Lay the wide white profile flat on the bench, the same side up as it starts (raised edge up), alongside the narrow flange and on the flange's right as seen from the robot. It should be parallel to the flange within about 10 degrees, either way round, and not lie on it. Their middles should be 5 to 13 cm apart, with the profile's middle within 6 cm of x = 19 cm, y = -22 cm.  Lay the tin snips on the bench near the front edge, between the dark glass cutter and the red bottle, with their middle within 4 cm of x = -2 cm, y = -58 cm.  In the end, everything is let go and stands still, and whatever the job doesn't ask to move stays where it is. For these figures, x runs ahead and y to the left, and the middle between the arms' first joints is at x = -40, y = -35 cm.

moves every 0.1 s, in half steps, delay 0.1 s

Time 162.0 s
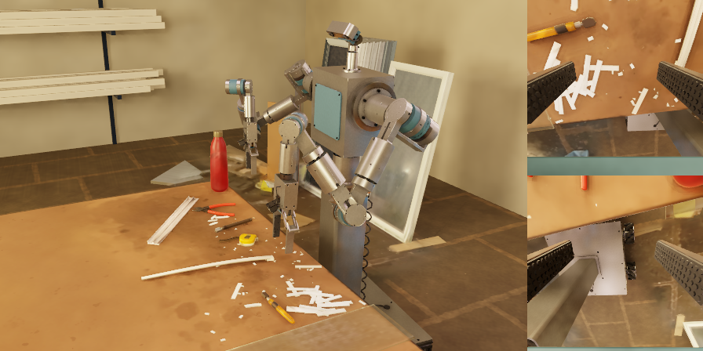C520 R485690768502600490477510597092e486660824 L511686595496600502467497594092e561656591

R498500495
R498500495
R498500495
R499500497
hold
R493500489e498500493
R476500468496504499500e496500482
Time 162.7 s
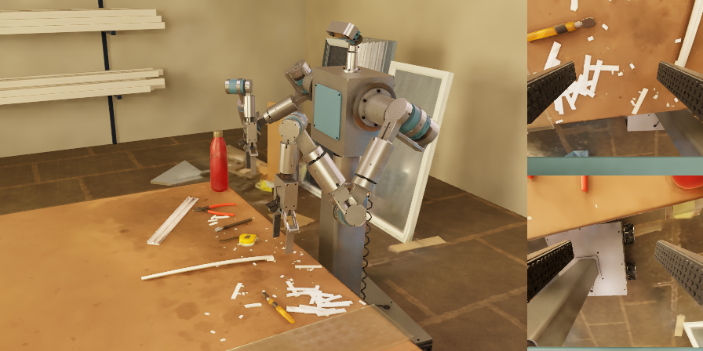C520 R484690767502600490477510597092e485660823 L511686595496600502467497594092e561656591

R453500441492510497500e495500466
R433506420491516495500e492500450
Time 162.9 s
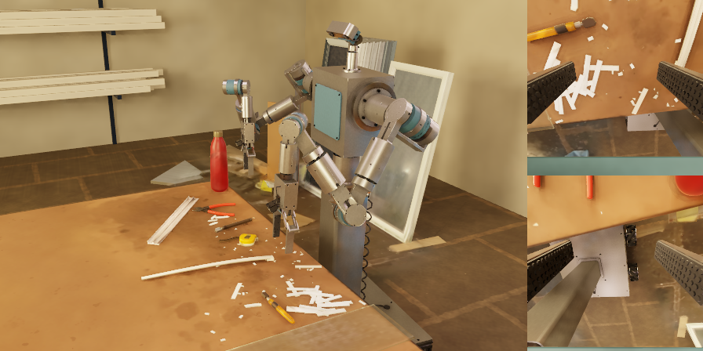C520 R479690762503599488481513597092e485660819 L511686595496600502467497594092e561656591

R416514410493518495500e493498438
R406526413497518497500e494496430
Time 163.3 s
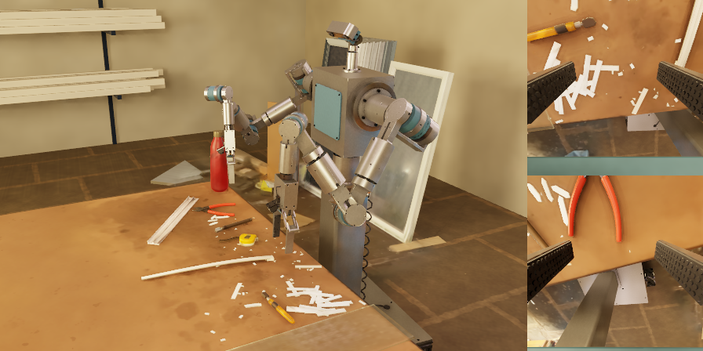C520 R460696744503599485494515599092e484659806 L511686595496600502467497594092e561656591

R418554451514510503500e501488428
R431556467516508502500e502488435
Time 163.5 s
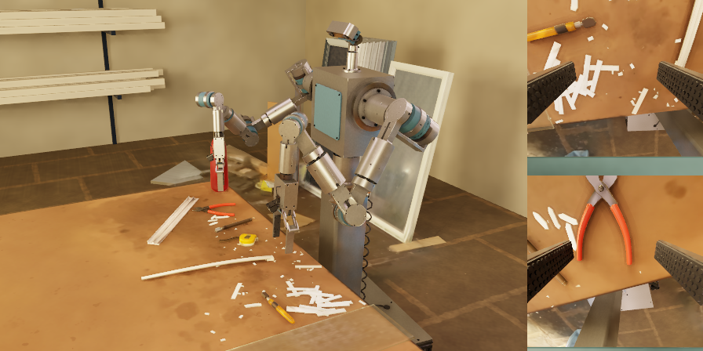C520 R453700740503599488497512599092e484658800 L511686595496600502467497594092e561656591

R447552481516504502500e503488444
R465540491514502503500e504492459
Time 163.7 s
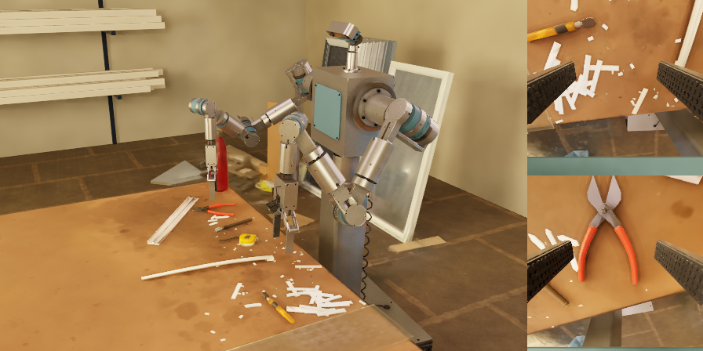C520 R445708737502600496499504600092e484657793 L511686595496600502467497594092e561656591

R480524497510500502500e503494475
R492508497e502496490
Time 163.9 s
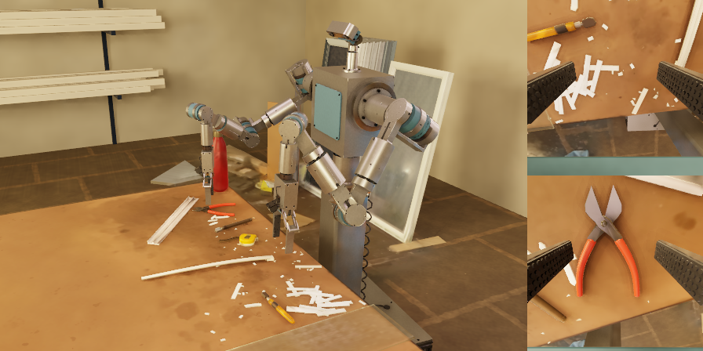C520 R443710737501600500499500600092e484656790 L511686595496600502467497594092e561656591

hold
hold
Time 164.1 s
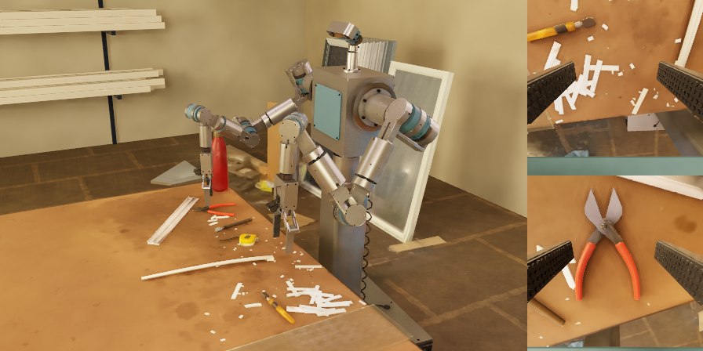C520 R443711736501600500499500600092e484656789 L511686595496600502467497594092e561656591

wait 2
R505508493
R509518486
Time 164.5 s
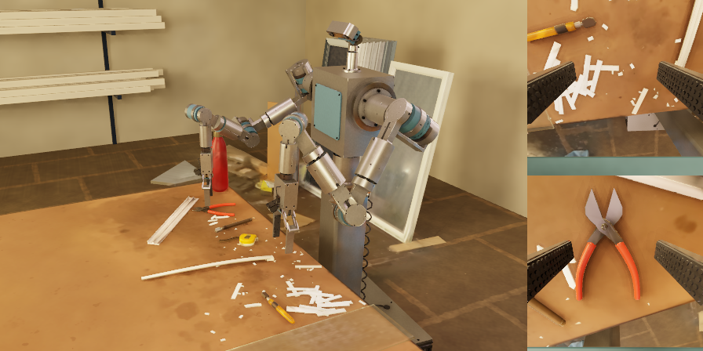C520 R443711736501600500499500600092e484656788 L511686595496600502467497594092e561656591

R511520483
R509516486500498500500
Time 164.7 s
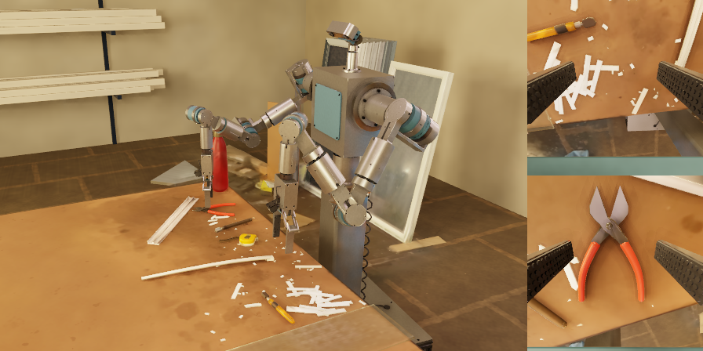C520 R444713734501600500499500600092e485657788 L511686595496600502467497594092e561656591

R505520493
R501526498
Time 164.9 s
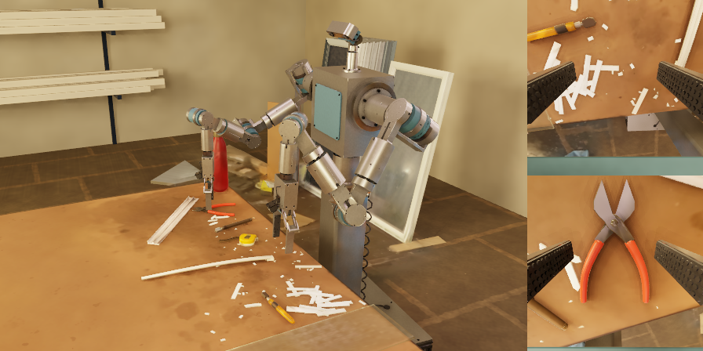C520 R444714733501600500498500600092e486657787 L511686595496600502467497594092e561656591

R500520500
R500510500e513510494
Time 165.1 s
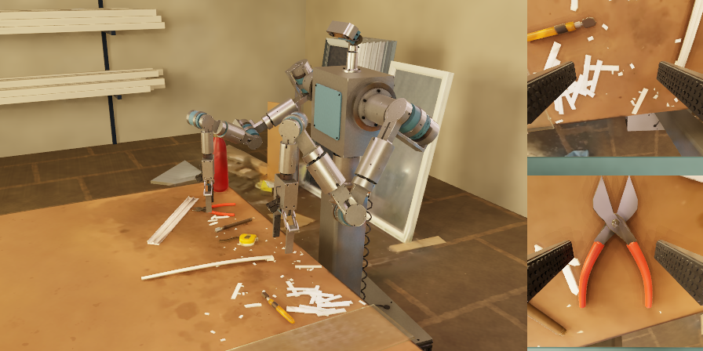C520 R444717733501600500498500600092e487658787 L511686595496600502467497594092e561656591

R502506501e513508494
R503502499500500500486
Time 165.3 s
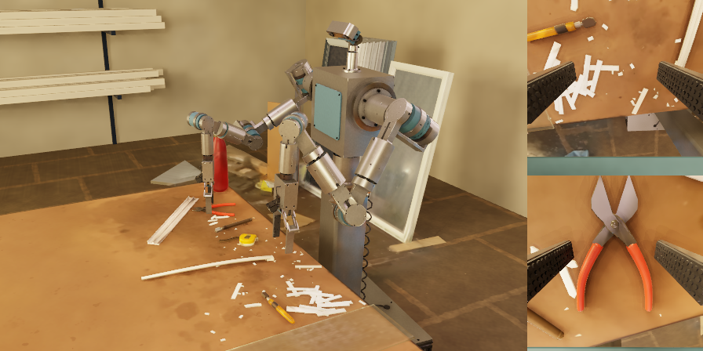C520 R444718733501600501498499600092e488659787 L511686595496600502467497594092e561656591

R500496500500500500486
R500492500500500500478
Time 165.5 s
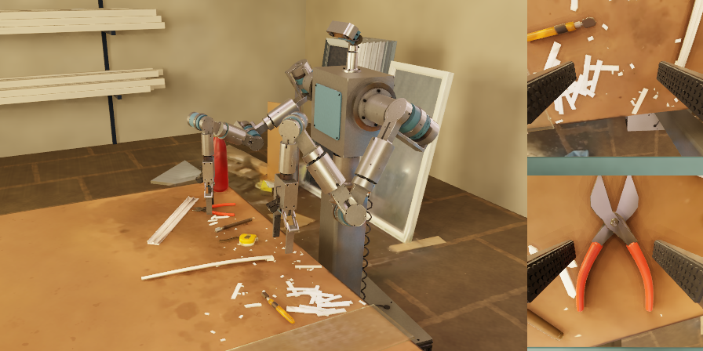C520 R445718733501600501498499600079e488659787 L511686595496600502467497594092e561656591

R500492500500500500488
R500494500500500500482
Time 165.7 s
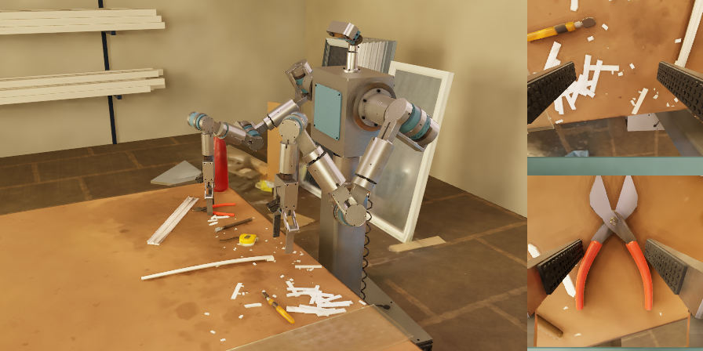C520 R445718733501600501498499600071e488659787 L511686595496600502467497594092e561656591

R500494500500500500488
R500494500500500500481
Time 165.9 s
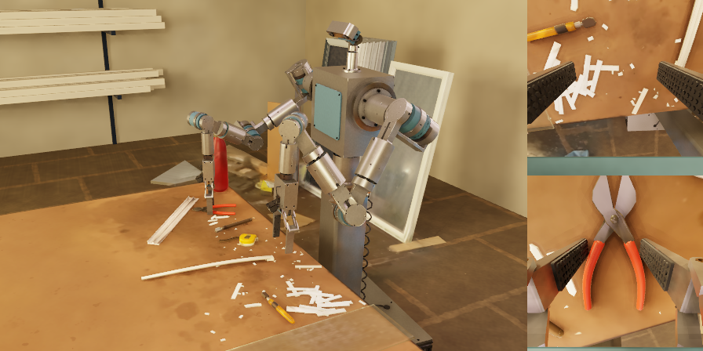C520 R445717733501600501498499600056e488659786 L511686595496600502467497594092e561656591

R500496500500500500488
R500498500500500500460e508504495
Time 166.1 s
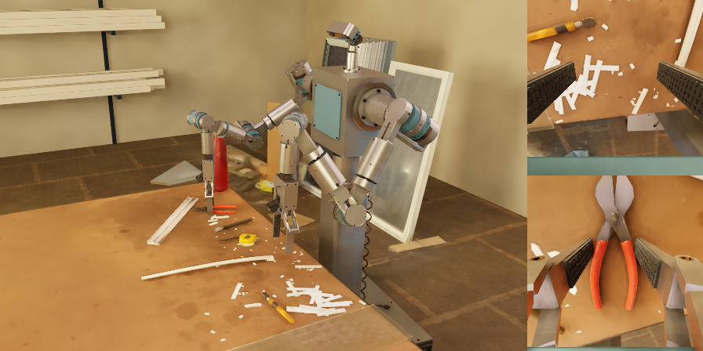C520 R445716733501600501498499600045e488659786 L511686595496600502467497594092e561656591

R500500500500500500460e508504495
R501500498498500499460
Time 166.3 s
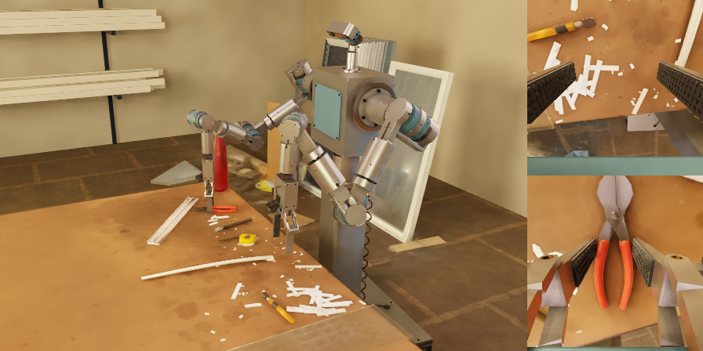C520 R444716733501600501498499600044e488659786 L511686595496600502467497594092e561656591

R500500500500500500460
hold
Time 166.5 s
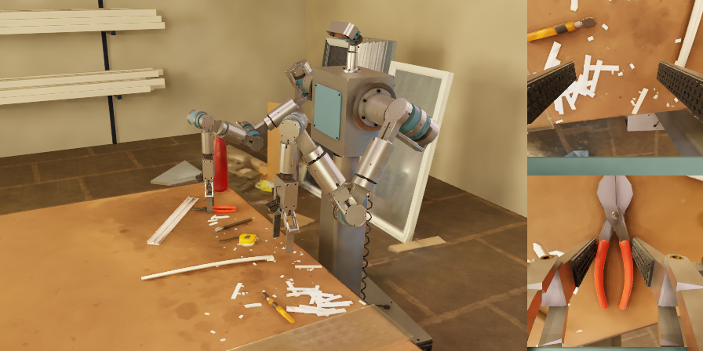C520 R445716733501600501498499600044e488659786 L511686595496600502467497594092e561656591

R500488500
R500476500
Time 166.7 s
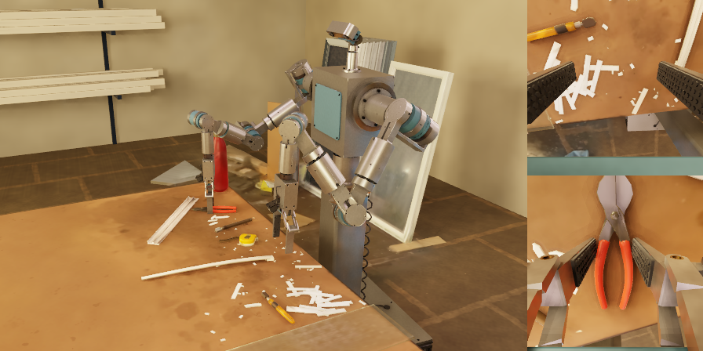C520 R445715733501600501498499600044e488658785 L511686595496600502467497594092e561656591

R500470500
R500470500
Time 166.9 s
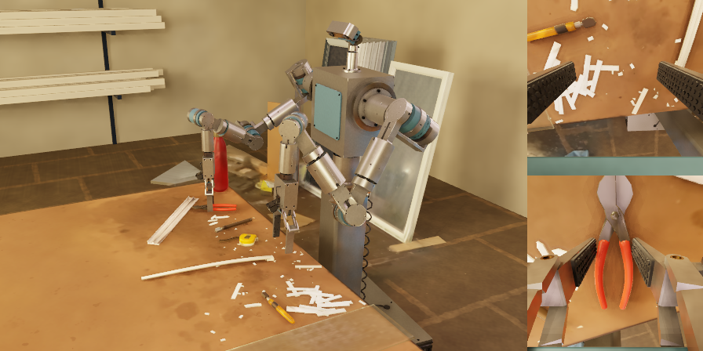C520 R445713733501600501498499600044e487658785 L511686595496600502467497594092e561656591

R498472499
R498472499
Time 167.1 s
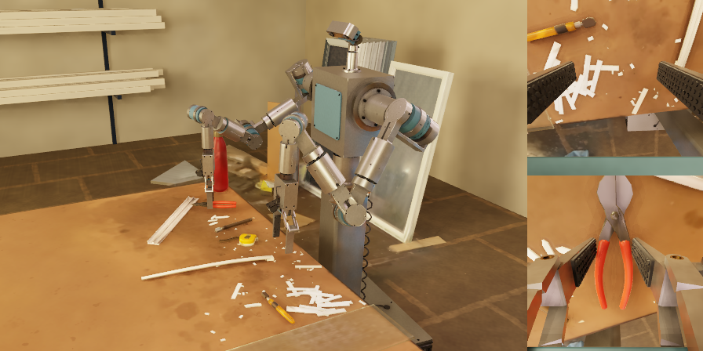C520 R445710733501600501498499600044e486657784 L511686595496600502467497594092e561656591

R500482500
R500494500e507502492
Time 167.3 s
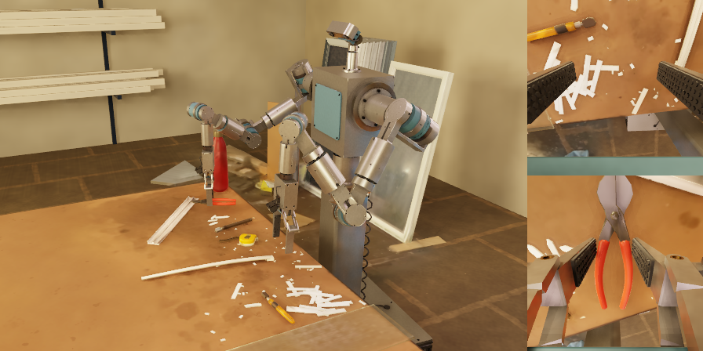C520 R444707733501600501498499600044e486655784 L511686595496600502467497594092e561656591

Re508504495
hold
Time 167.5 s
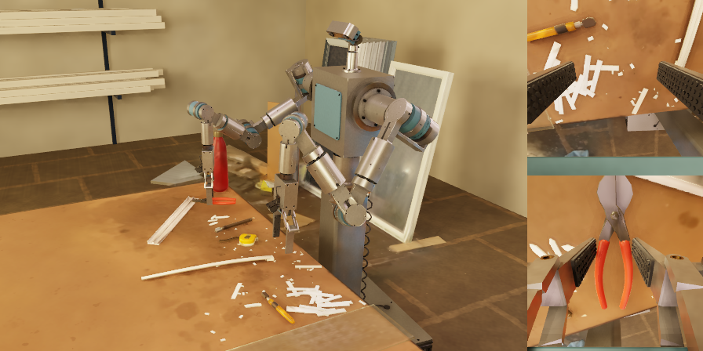C520 R444707733501600501499499600044e486655783 L511686595496600502467497594092e561656591

hold
hold
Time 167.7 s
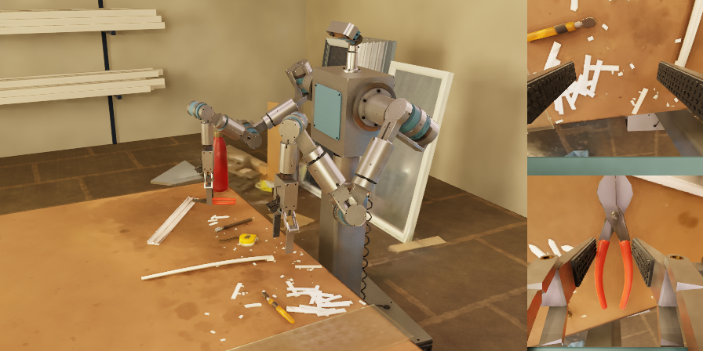C520 R445707733501600501498499600044e486656783 L511686595496600502467497594092e561656591

hold
R502500501500498500490e501502503
R504500501498490499490e502504505
R509502505498480499490e504508508
R512502507500470500490e505510510
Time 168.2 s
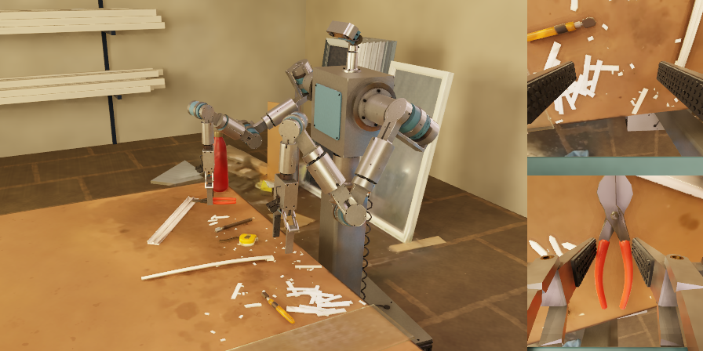C520 R445707733501600500491500600044e487656784 L511686595496600502467497594092e561656591

R517502511500462500490e506512513
R519502511499458502490e507514515
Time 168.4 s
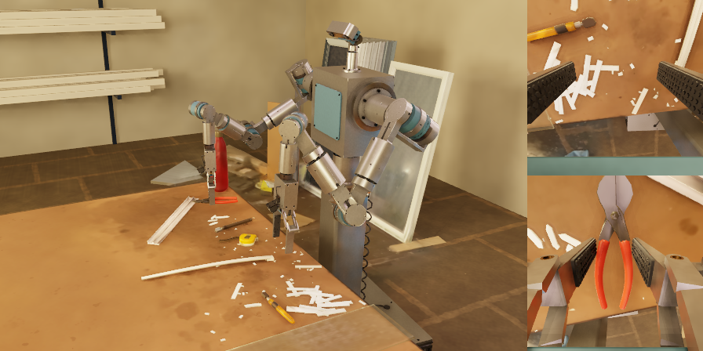C520 R447707734501600500476500597044e487657785 L511686595496600502467497594092e561656591

R523504513499452502490e508516518
R526504516500448500490e508516518
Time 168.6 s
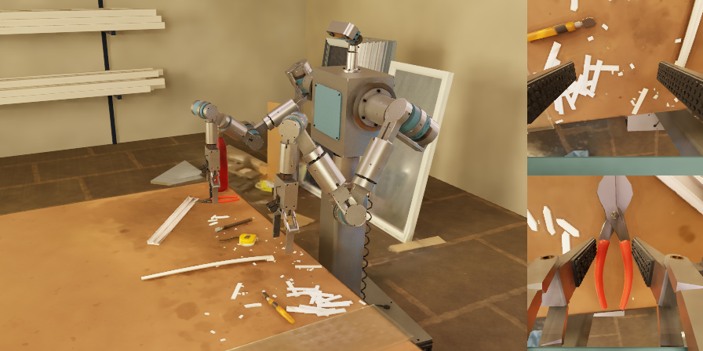C520 R449707735500600499459500591044e488659787 L511686595496600502467497594092e561656591

R528504517500446500490e508514518
R528504517500444500490e508514518
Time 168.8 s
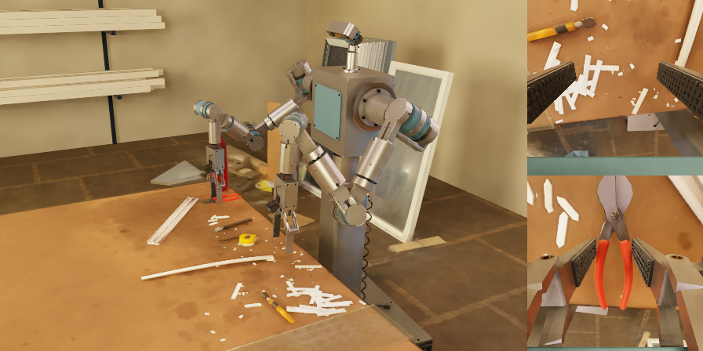C520 R452707737500600499441501581044e489660788 L511686595496600502467497594092e561656591

R528506517500444500490e510514519
R528504517500446500490e510514519
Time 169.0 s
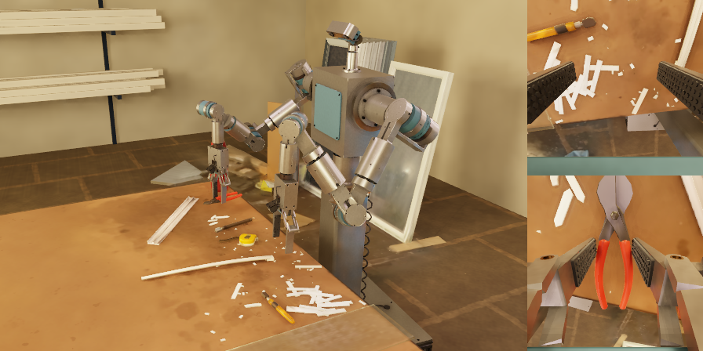C520 R454708738500600499429501570044e490662790 L511686595496600502467497594092e561656591

R528504517502450501490e509512516
R526504516502454501490e509512516
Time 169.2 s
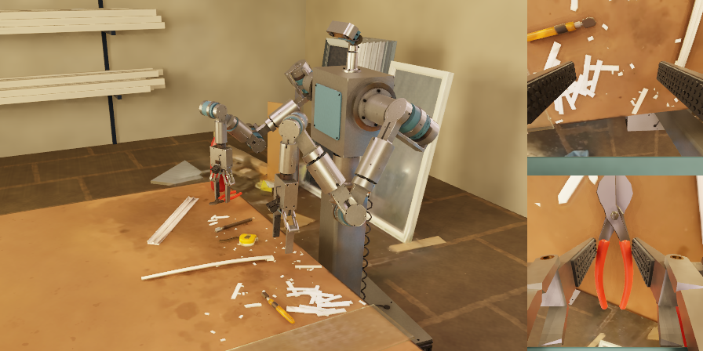C520 R458708740500600500414500551044e491663792 L511686595496600502467497594092e561656591

R524504515501458498490e507510515
R519504513501466498490e506508513
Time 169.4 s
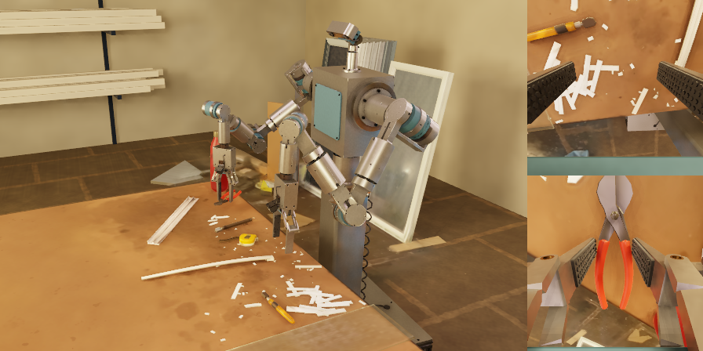C520 R460708742500600500407500536044e492664794 L511686595496600502467497594092e561656591

R514502509500476500490e505506508
R509502505500486500490e504504506
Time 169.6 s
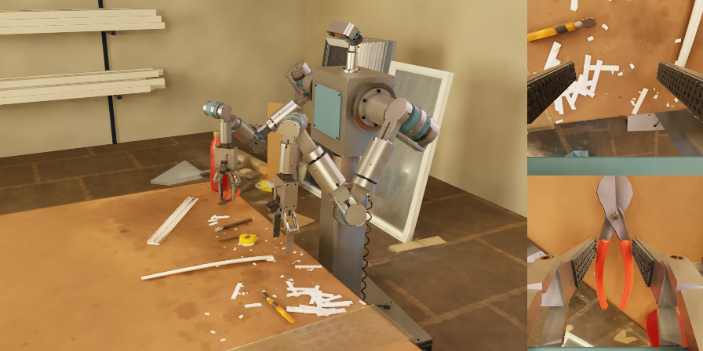C520 R461709743501600500404501529044e492665794 L511686595496600502467497594092e561656591

R504502501e501502503
hold
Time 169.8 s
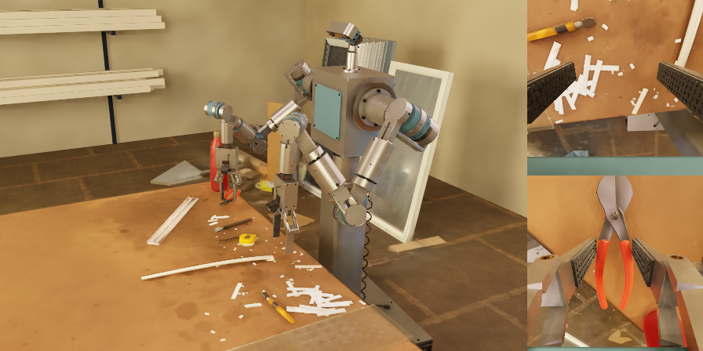C520 R462709743501600500403501525044e493665795 L511686595496600502467497594092e561656591

hold
hold
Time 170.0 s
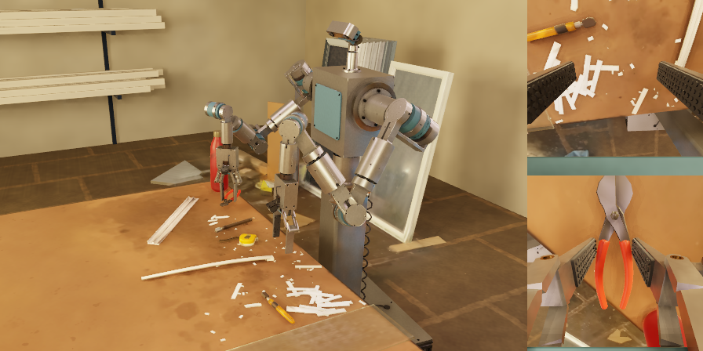C520 R462709743501600500403501525044e493666795 L511686595496600502467497594092e561656591

hold
R500512500
R500522500
R500526500
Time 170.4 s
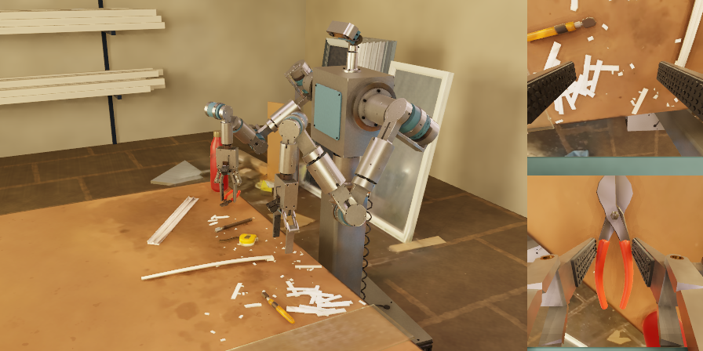C520 R462711743501600500403501524044e493666796 L511686595496600502467497594092e561656591

R500524500
R501516503
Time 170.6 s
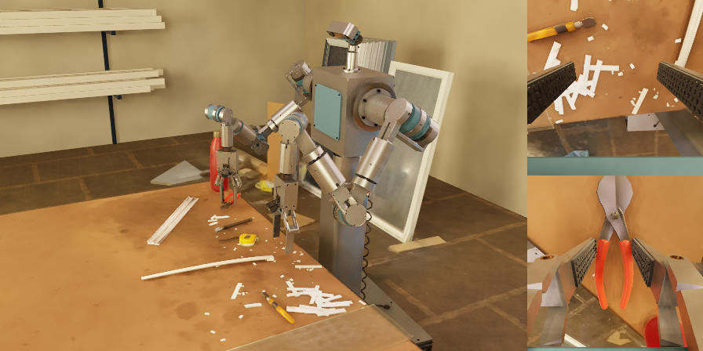C520 R463714743501600500403501524044e494667796 L511686595496600502467497594092e561656591

R499510502
R500510500
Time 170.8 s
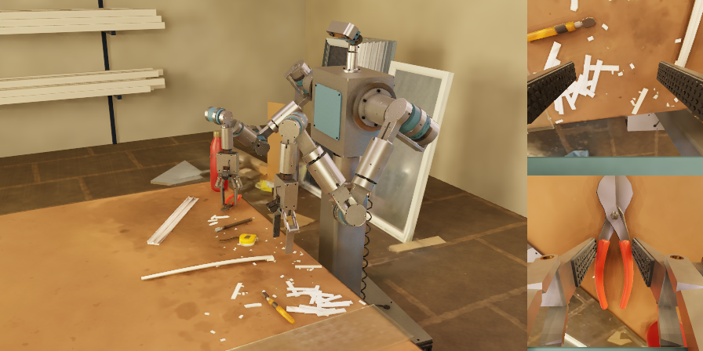C520 R463715743502600500403502524044e495668797 L511686595496600502467497594092e561656591

R500506500500500500520
R500502500500500500520
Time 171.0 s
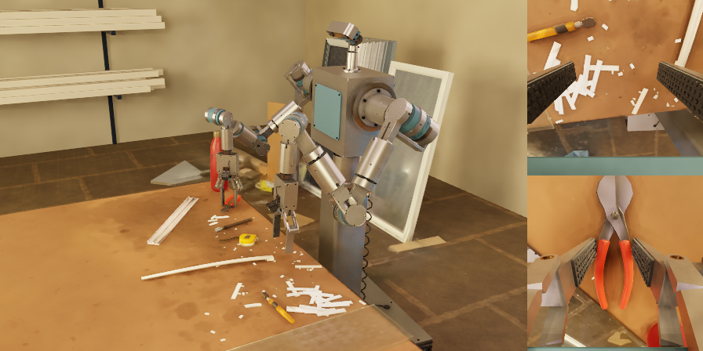C520 R463715743501600500403501524045e495668797 L511686595496600502467497594092e561656591

R500500500500500500519
R500500500500500500506
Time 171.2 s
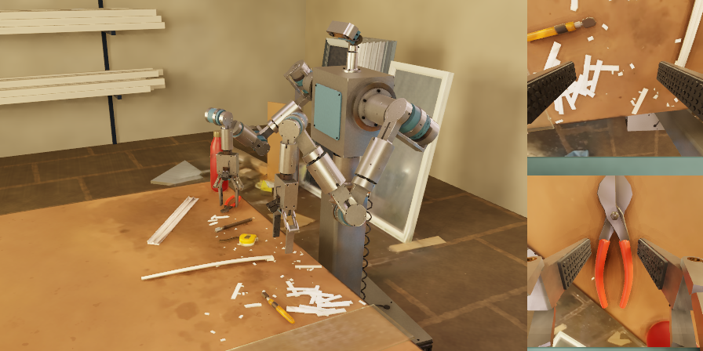C520 R463715743501600500403501524062e495668797 L511686595496600502467497594092e561656591

hold
hold
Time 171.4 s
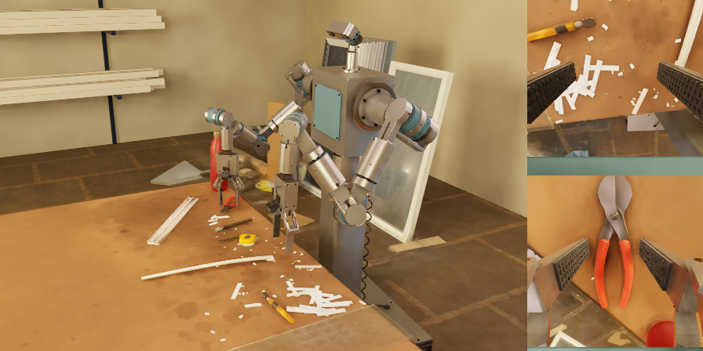C520 R463715743501600500403501524062e495668797 L511686595496600502467497594092e561656591

hold
R500488500
R500476500
R500472500
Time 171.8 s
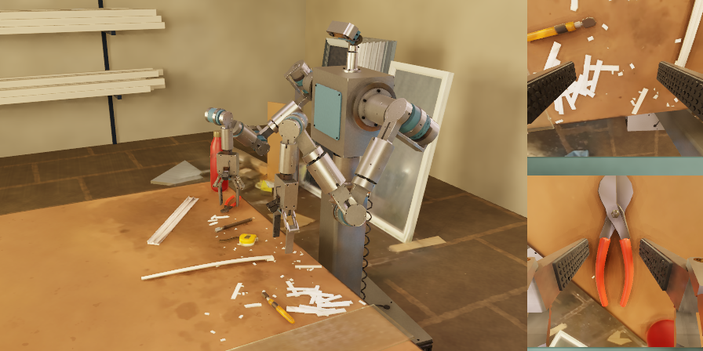C520 R463714744501600501403501524062e494667797 L511686595496600502467497594092e561656591

R498470499
R500470500
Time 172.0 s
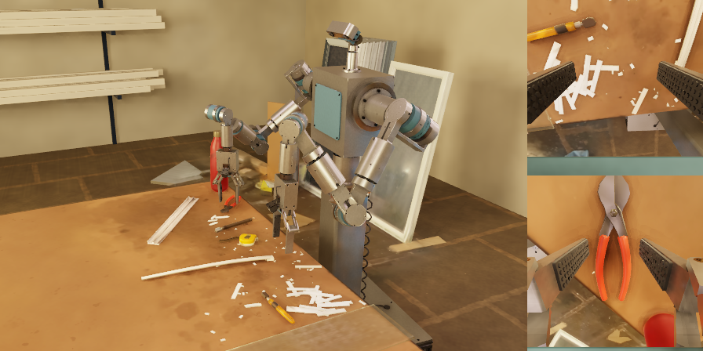C520 R462711744501600501403501524062e493666796 L511686595496600502467497594092e561656591

R500472500
R500484500
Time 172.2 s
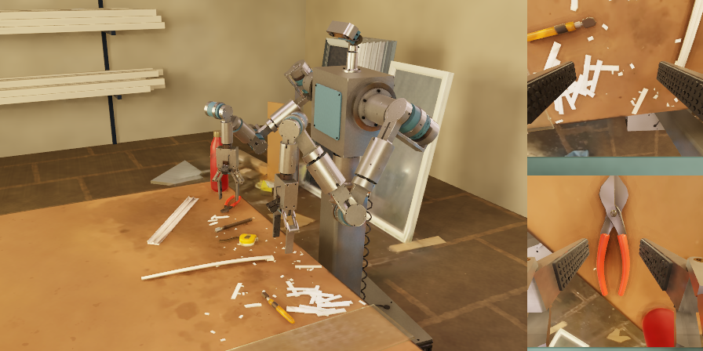C520 R462708744501600501403501524062e492665795 L511686595496600502467497594092e561656591

R501494498
hold
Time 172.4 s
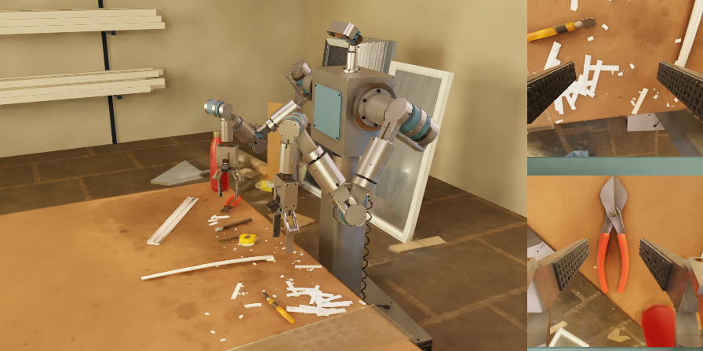C520 R462707744501600501403501524062e492665794 L511686595496600502467497594092e561656591

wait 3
R487498495497502501500e499498497
R450490480492506504500e495490485
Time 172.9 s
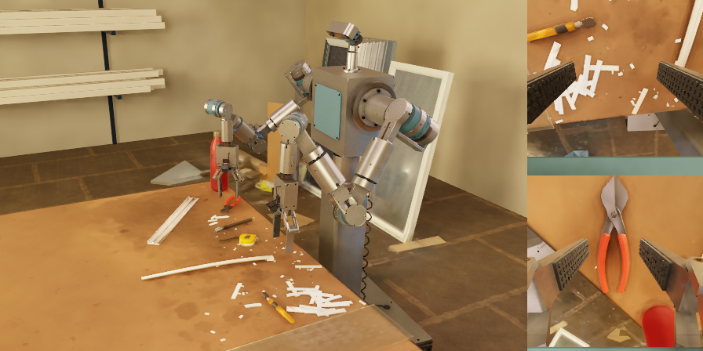C520 R462707743501600500403501525062e491664794 L511686595496600502467497594092e561656591

R407480462485510505500e487480470
R373472456480512508500e483470460
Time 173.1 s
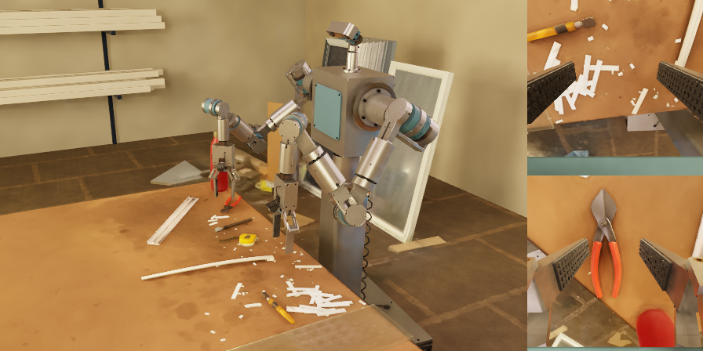C520 R453705739499600495404500528062e490662791 L511686595496600502467497594092e561656591

R355474460480512508500e481462453
R355482466481510506500e480456448
